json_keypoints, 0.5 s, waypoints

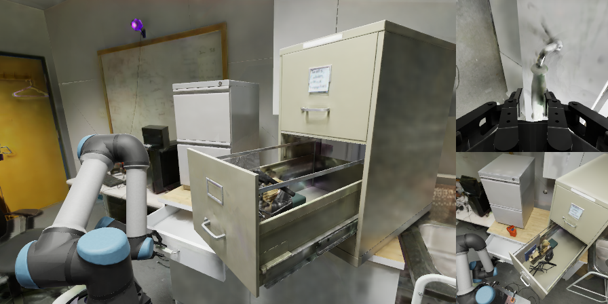R 318 189 -87, 63 -41 -66, 74 4 67, 26. Camera -249 -574 580, 81 54 -23, 54 -84 -4
{"arm": {"points": [242.9, 237.5, -7.0, 301.1, 187.7, -102.2, 335.2, 189.5, -71.0]}}

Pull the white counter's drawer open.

{"arm": {"points": [227.4, 247.3, 15.0, 289.5, 197.7, -77.9, 322.1, 199.2, -45.4]}}
